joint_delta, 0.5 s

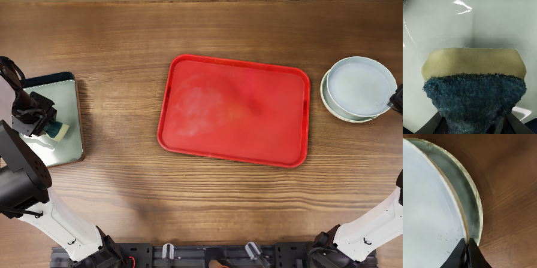R joints -38 118 91 -52 -17 6, 377 -472 78, 33 13 -94, -60 -74 -31, 3. L joints 28 119 88 -61 -1 -33, 333 436 53, -2 -1 -100, 89 -45 -1, 36. Camera 35 32 896, 31 0 -95, -1 -100 0

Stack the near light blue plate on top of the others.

R504503501503495501497 L500501496504502501495
